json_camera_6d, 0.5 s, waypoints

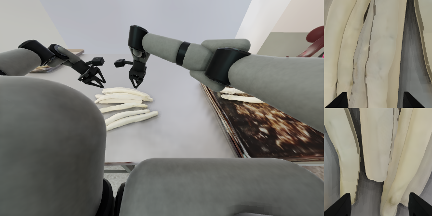R -140 -131 531, -29 65 70, 7 -72 69, 43. L -329 -134 532, 46 52 72, 11 77 -63, 41. Base. Camera 422, 0 -70 -72
{"right": {"position": [-0.140, -0.131, 0.531], "rotation": [-0.953, -0.250, -0.170, 0.065, -0.720, 0.691], "gripper": 0.043}, "left": {"position": [-0.329, -0.134, 0.532], "rotation": [0.882, -0.365, -0.297, 0.106, 0.770, -0.630], "gripper": 0.041}, "base": [0.000, 0.000, 0.000]}

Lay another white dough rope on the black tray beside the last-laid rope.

{"right": {"position": [-0.140, -0.131, 0.531], "rotation": [-0.954, -0.251, -0.166, 0.069, -0.719, 0.692], "gripper": 0.044}, "left": {"position": [-0.329, -0.134, 0.533], "rotation": [0.885, -0.361, -0.293, 0.109, 0.774, -0.624], "gripper": 0.042}, "base": [0.000, 0.023, 0.000]}
